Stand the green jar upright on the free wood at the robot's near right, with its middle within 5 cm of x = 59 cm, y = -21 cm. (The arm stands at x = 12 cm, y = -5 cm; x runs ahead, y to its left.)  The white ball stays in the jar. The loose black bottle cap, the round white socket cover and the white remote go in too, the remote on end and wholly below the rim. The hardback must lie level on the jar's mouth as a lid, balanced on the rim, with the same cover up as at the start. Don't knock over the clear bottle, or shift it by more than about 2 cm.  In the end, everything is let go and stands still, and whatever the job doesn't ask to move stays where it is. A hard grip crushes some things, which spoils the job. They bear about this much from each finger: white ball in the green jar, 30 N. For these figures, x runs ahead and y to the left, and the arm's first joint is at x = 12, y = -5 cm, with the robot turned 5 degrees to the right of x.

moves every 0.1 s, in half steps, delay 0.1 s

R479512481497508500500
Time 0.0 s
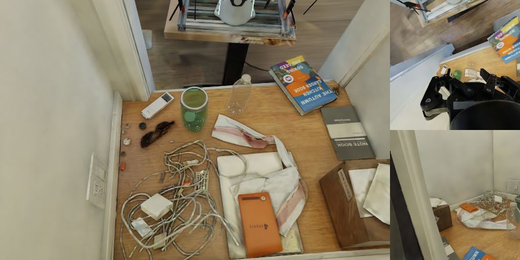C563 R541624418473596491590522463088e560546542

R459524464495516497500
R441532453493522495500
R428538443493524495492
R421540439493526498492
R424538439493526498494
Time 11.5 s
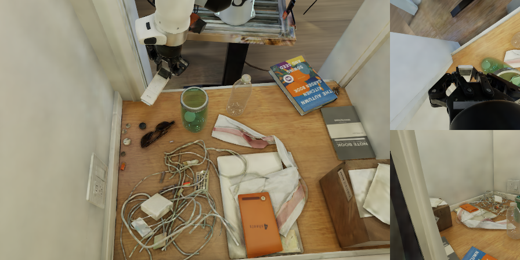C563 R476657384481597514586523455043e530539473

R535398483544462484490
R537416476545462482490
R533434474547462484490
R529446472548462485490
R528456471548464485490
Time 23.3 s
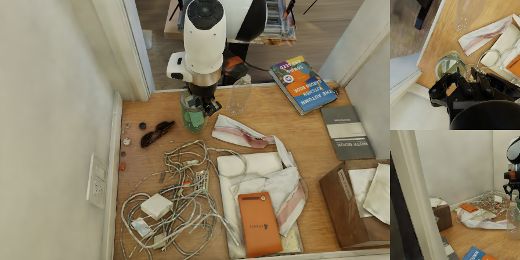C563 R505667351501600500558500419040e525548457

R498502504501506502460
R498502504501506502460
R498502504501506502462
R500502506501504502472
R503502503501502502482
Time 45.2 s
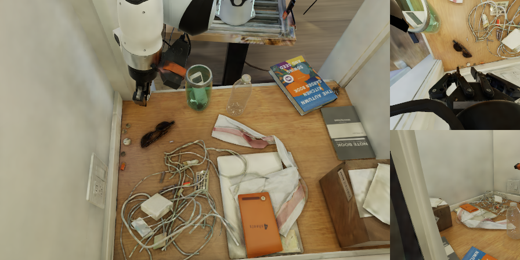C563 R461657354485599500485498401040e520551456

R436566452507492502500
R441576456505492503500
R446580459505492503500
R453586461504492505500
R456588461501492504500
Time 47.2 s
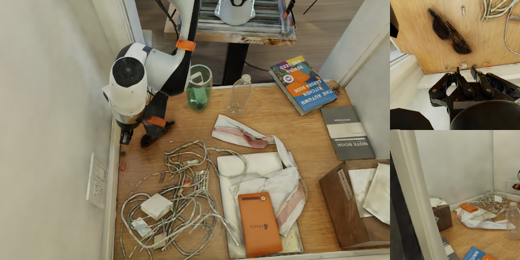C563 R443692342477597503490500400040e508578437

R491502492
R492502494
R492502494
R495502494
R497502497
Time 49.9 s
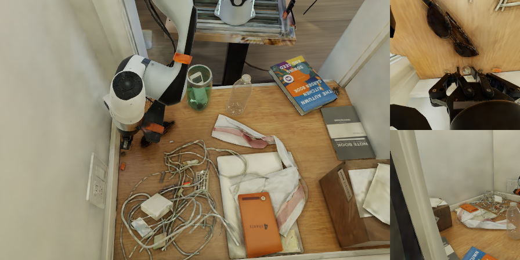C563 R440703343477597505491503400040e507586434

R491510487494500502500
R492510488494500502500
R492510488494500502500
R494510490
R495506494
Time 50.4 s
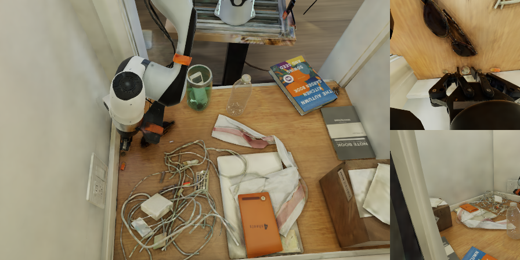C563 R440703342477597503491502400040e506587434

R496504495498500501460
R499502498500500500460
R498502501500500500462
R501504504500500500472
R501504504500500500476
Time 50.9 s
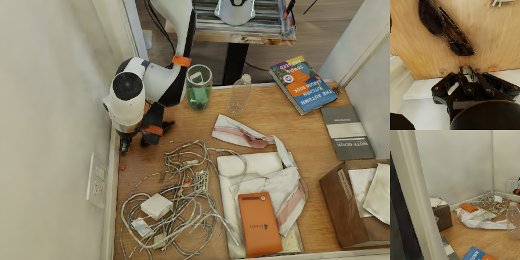C563 R439703341476597502492500400024e506587434

R501504504500500500476
R501504504500500500476
R501504504
R501504504
R501504504
R501504504
R515460505
R526418506
R547380518502492496490
R566348531503482495490
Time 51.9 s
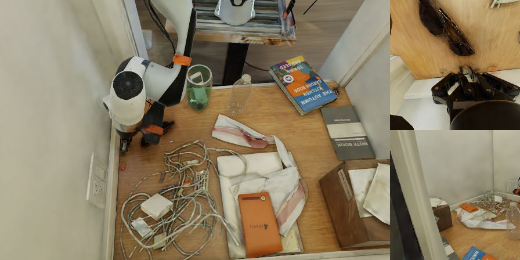C563 R440700340476597501492499400024e507584435

R558370537506484495490
R571372558509474492490
R579380574509466489490
R591376585510458487490
R574398574509468489490
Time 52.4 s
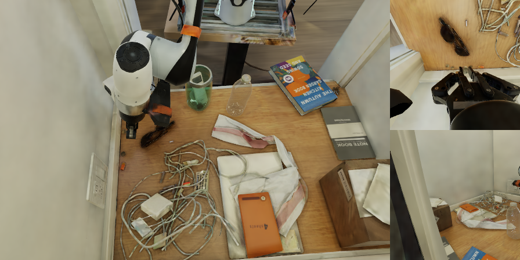C563 R450681344479598498508500400024e511568443

R579392577508466488490
R587392581508462488490
R601386587508456485490
R582406575507468486490
R579418574505470488490
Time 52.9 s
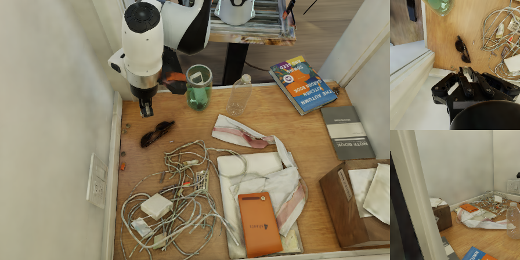C563 R463666353485599498529502404024e517554454

R579432574507470489490
R585440575505468488490
R592446577505468488490
R596452578505470488490
R597458580505470490490
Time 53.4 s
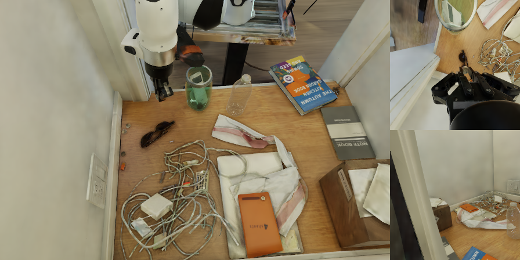C563 R475660362490600498544502410024e523545463

R597466580505470490490
R596474581504472489490
R588476575502474490490
R566476559499480493490
R556476550499482496490
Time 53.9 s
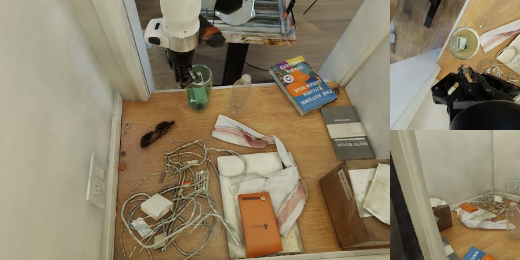C563 R492660374496600501559503420024e531539472

R548476541498484494490
R546478535498486494490
R540478529496488495490
R536476524496488495490
R533476520495490497490
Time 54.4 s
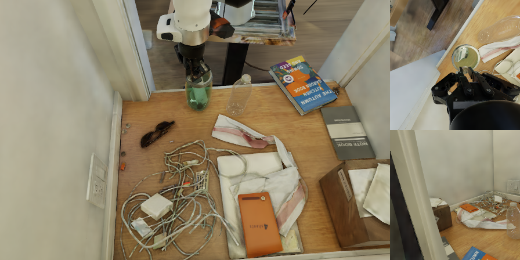C563 R498660379498600502565503424024e535537476

R528474518495492497490
R527476516495492497490
R529476515496492498490
R527474513496492498490
R523474509496494498490
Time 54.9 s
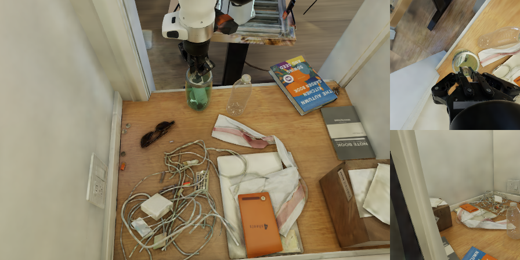C563 R501661382499600502568502426024e537536478

R518472506495494497490
R515472503495496497490
R513474500495496497490
R511474501
R511474501
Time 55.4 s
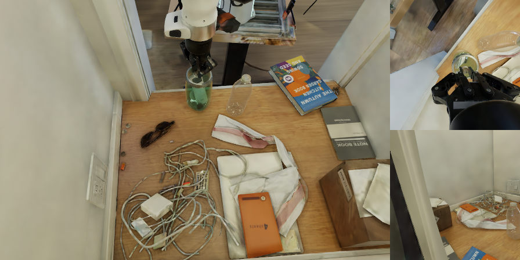C563 R503661383500600502569502428024e539536479

R508476501
R507482502
R504490505
R501498504
R500504503
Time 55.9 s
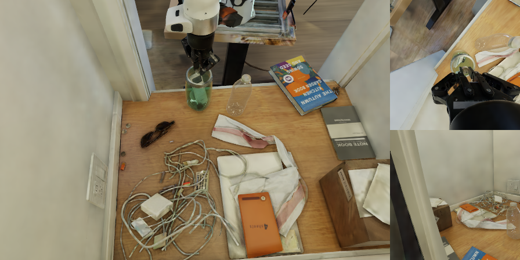C563 R504657383500600499570500429024e540535482

R498504501
hold
hold
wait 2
R500502497
R499502496
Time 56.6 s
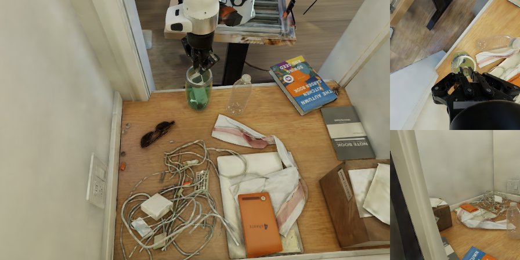C563 R504657383500600500570500428024e540535481

R500502494
R499528496
R499554496
R497562497
R496560495
R493544495
R492528497
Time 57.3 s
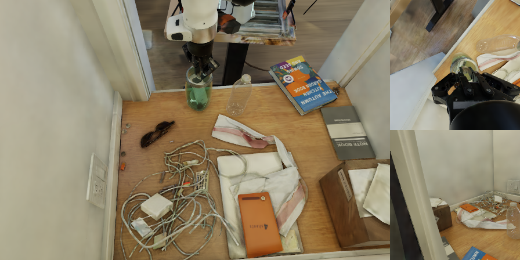C563 R505665384503600501570499428024e537536478

R490514498497500505514
R490506498498502507511
R490504498498502507511
R490504498498502507505
R490504498498502507500
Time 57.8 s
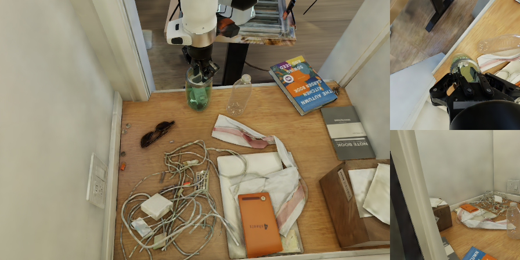C563 R505667383503600502570499429035e536537477

R493504498497502505500
R497504500
hold
hold
hold
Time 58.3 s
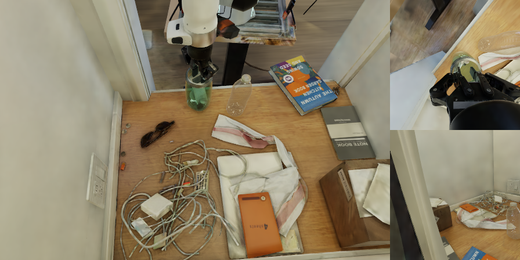C563 R504667383500600500569500428035e537536477

hold
R500452500
R500404500
R512384514496492493500
R529378531494486484500
R549410551488476474510
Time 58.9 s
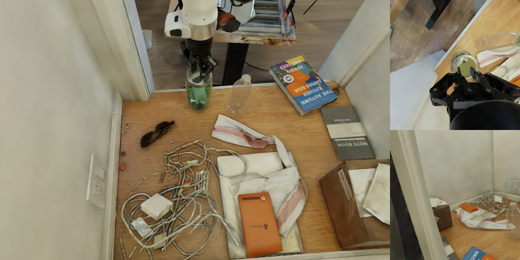C563 R504657383501600498570498429035e540535482

R559442566484470466510
R567470575482464460515
R570482579481462459506
R575486575481462459511
R578486570478462459506
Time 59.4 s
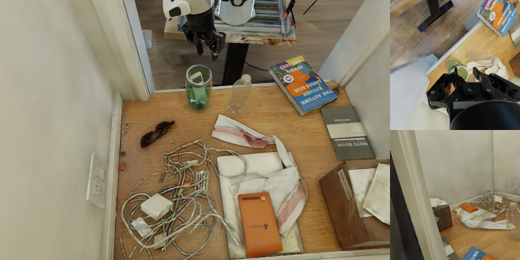C563 R513651394524597492579475444052e547533493

R587488565476462457512
R593488560475464455508
R599492555478470456511
R603494546478476456505
R590494534482482463500
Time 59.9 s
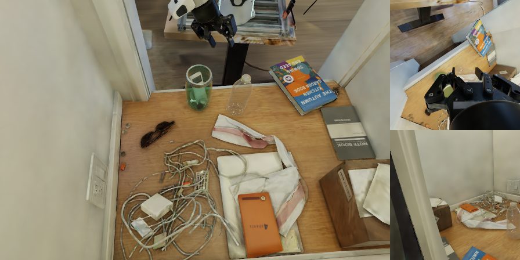C563 R528653405550586489578450462069e548533499

R591496530482484463506
R594498527483484462505
R588496522483486465500
R589500521483486462505
R591502520482486460505
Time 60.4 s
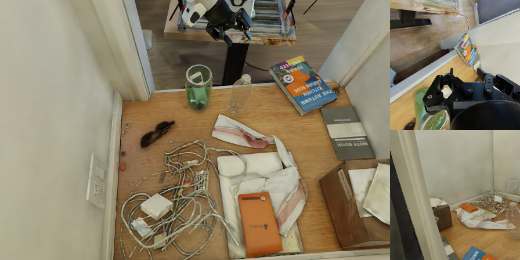C563 R543655412568573490568433472074e547533499

R584504515483488462505
R583512514483486459505
R584518512482486457506
R572516507483488462500
R568526505482492457500
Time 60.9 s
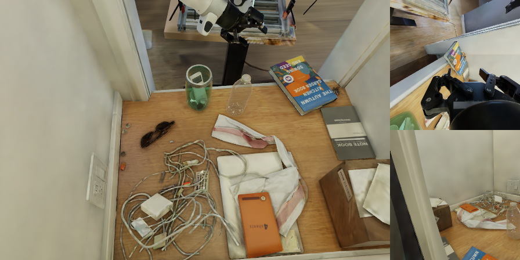C563 R558659418583556492554418482085e543533492

R565532502481496453500
R558536497477506449500
R550540494476516447500
R541540489477522449500
R528538487478522453500
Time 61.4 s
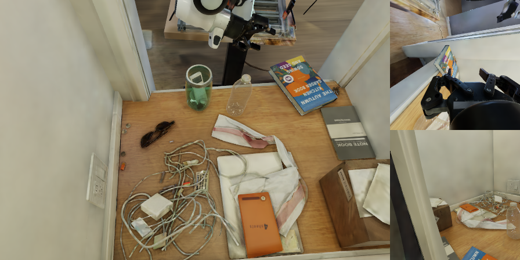C563 R570667422594531487530405489085e533538476

R518530482479522460500
R508524475480520467500
R500516469481518472500
R497510466482516476500
R494506466483516477500
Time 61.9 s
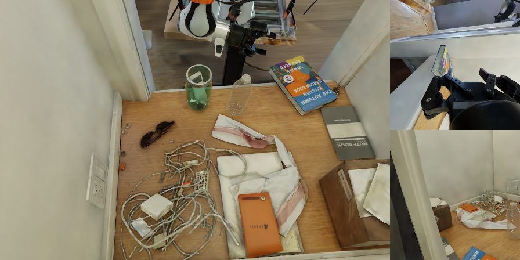C563 R574673424597513478512401493085e523547460

R494506466485516479500
R495506467486516480500
R494504468486516483500
R493500467485514486500
R493494467487512490500
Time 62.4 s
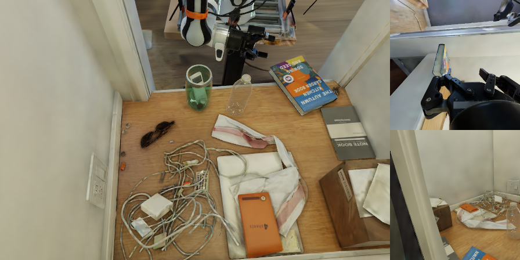C563 R575676424596504474503400495085e517554453

R490490467488510492500
R490486467489510493500
R490484467488510495500
R491484468488510495500
R492488472492508497500
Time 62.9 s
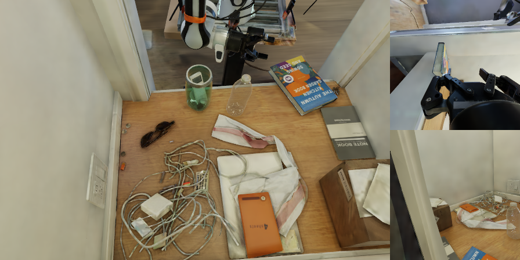C563 R575676422596502472501400498085e516556452

R494494484495504497500
R499498493
hold
hold
hold
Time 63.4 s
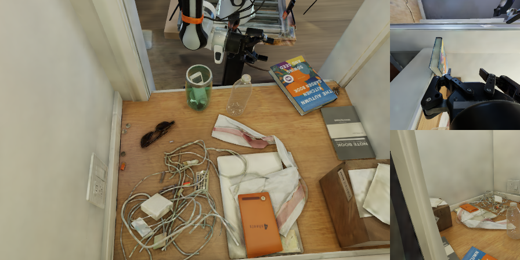C563 R574675420595499470499400500085e514557452

hold
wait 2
R501528502501508502500
R503558503501516502500
R504588507501522502500
R503582513501518502500
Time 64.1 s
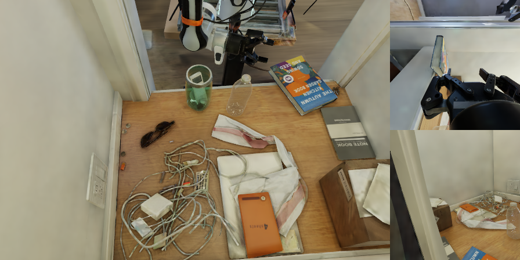C563 R574679419593499464500400501085e512561449

R505592515503520500500
R505598509501522502500
R505608506501526502500
R505586506501520502500
R530566492501512502500
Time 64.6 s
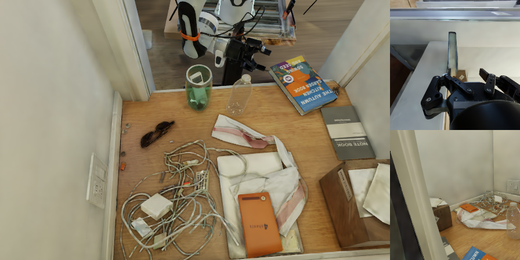C563 R575694420587499451499400500085e505574442

R553546476501506502500
R552530474
R551520477
R544518484502494506500
R535516491502494506500
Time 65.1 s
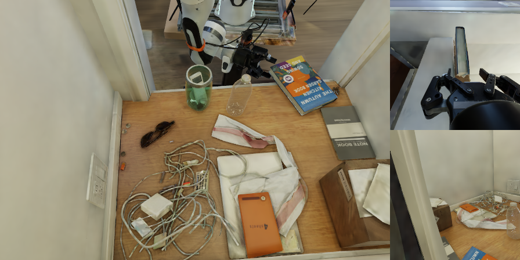C563 R583698415584497446497400501085e504583437

R527514498502494506500
R518516506504494507500
R511516509504496507500
R508516512504496507460
R508516512502496506460
